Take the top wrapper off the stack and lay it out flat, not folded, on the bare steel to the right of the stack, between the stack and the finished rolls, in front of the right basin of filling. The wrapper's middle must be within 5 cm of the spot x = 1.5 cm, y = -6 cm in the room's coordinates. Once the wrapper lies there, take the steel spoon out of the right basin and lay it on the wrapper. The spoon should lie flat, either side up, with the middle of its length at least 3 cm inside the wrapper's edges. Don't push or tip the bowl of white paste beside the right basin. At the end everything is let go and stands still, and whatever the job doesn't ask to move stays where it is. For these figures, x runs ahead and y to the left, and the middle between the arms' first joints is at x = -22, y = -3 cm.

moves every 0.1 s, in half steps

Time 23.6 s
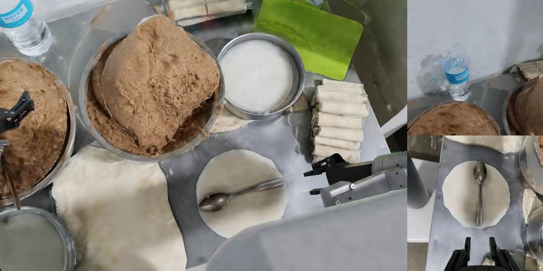C574 R548712284444583504470475592028e643605262 L412677314498559581600499503071e449667194

R509484505496502494500
R502492507
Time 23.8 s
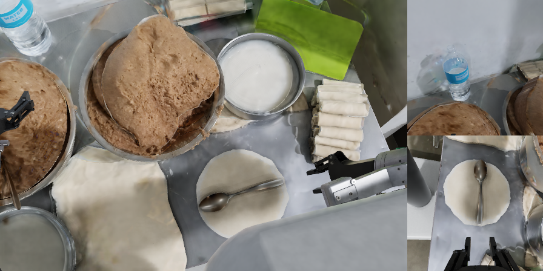C574 R548711284445583504471477593028e643604261 L412677314498559581600499503071e449667194

R500498504
hold
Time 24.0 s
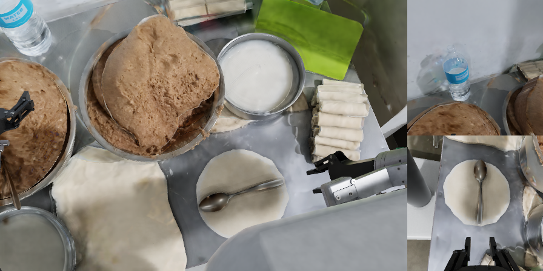C574 R548711284445583504471477593028e643604261 L412677314498559581600499503071e449667194

hold
hold
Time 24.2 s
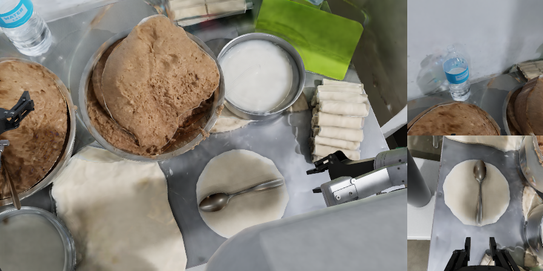C574 R548711285445583504471477593028e643604261 L412677314498559581600499503071e449667194

hold
hold
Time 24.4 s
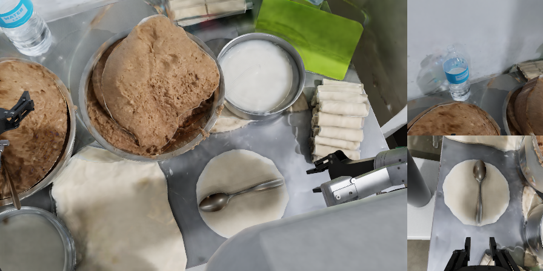C574 R548711285445583504471477593028e643604261 L412677314498559581600499503071e449667194

hold
hold
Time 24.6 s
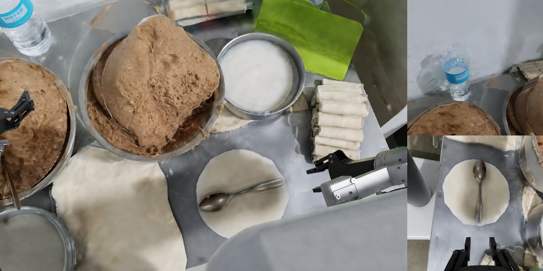C574 R548711285445584504471477593028e643604261 L412677314498559581600499503071e449667194

hold
hold
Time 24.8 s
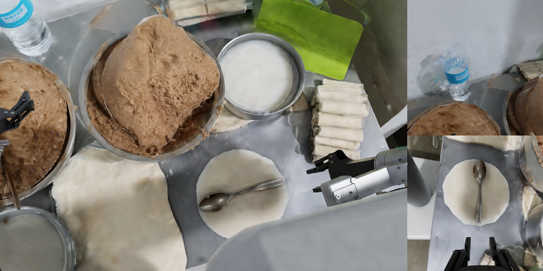C574 R548711285445584504471477593028e643604261 L412677314498559581600499503071e449667194

hold
hold
